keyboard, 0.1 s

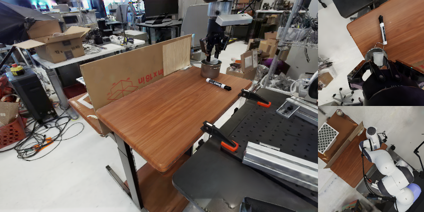R 235 237 713, 0 100 -1, -93 -1 -36, 38. Camera 326, -3 57 82, 100 5 0

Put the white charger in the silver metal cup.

> f6 x38
